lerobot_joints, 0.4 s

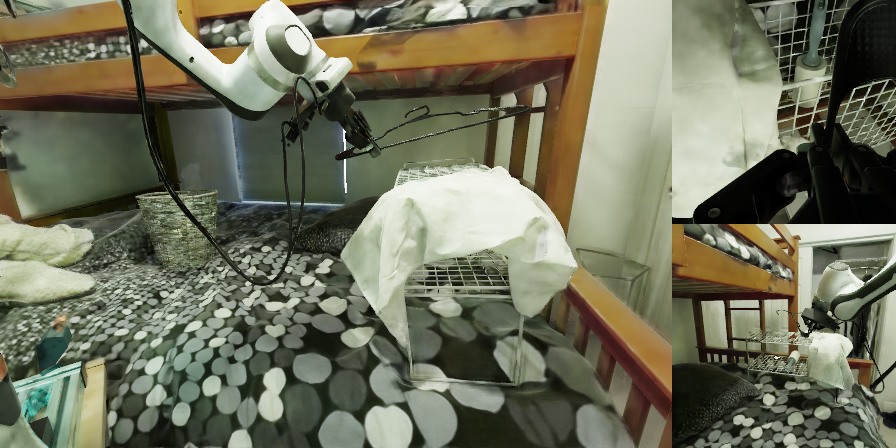R joints 35 4 -26 -114 -32 154 82, 706 98 452, 63 -15 -76, 62 70 37, 7. Camera 226 -500 514, 50 81 -29, 84 -54 -4
{"j1.pos": 35.1, "j2.pos": 3.8, "j3.pos": -25.9, "j4.pos": -114.4, "j5.pos": -32.1, "j6.pos": 154.0, "j7.pos": 82.5, "grip.pos": 8}

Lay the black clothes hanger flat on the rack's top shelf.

{"j1.pos": 33.0, "j2.pos": 21.0, "j3.pos": -22.1, "j4.pos": -91.7, "j5.pos": -18.1, "j6.pos": 140.5, "j7.pos": 68.9, "grip.pos": 0}
